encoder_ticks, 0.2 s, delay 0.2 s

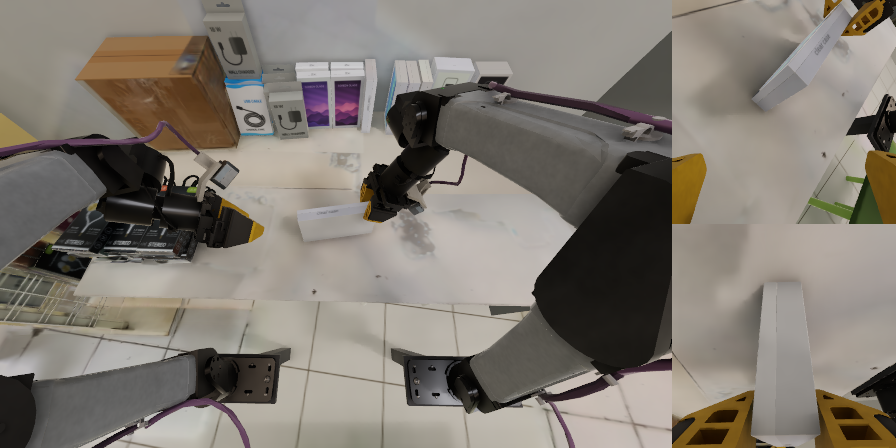R joints 16 111 87 -68 -29 98, 322 -56 104, -15 46 -87, -99 -15 8, 27. L joints 16 89 63 -71 51 50, 269 175 149, 14 -76 -63, -56 -59 58, 92. Camera 84 3 525, 43 2 -90, 1 -100 -2
2226,3307,3038,1279,1718,3162,27,2229,3064,2770,1246,2624,2615,92

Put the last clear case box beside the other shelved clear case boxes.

2236,3302,3181,1137,1747,3146,0,2229,3064,2770,1246,2624,2615,93
